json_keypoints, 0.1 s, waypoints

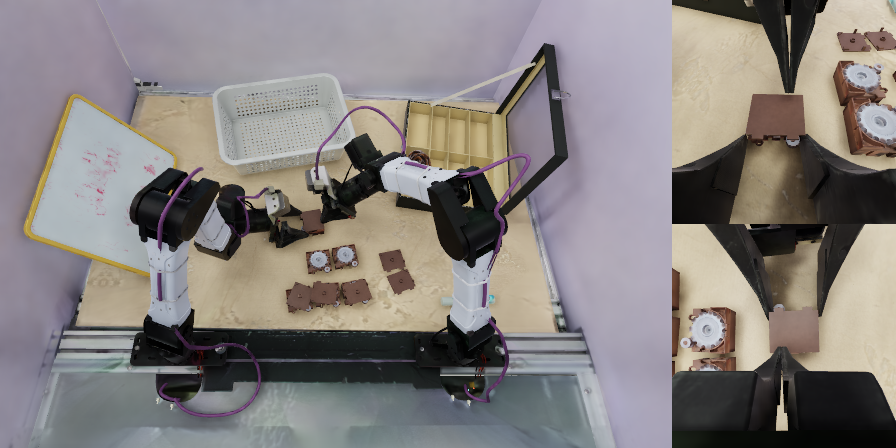R 309 0 55, -18 77 -61, 98 18 -6, 0. L 309 54 22, 22 -96 -19, -97 -23 0, 57. Camera -186 12 975, 46 -4 -89, 0 -100 4
{"right": {"points": [330.7, -92.3, 127.5, 298.9, -1.4, 55.3, 318.5, 2.3, 54.1]}, "left": {"points": [282.7, 168.2, 45.4, 272.2, 44.9, 22.3, 346.7, 62.3, 22.1]}}

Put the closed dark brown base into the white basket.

{"right": {"points": [318.4, -144.7, 179.9, 269.4, -54.6, 110.8, 328.1, -42.2, 111.4]}, "left": {"points": [282.8, 168.3, 84.9, 291.9, 49.6, 61.8, 326.8, 57.7, 61.7]}}
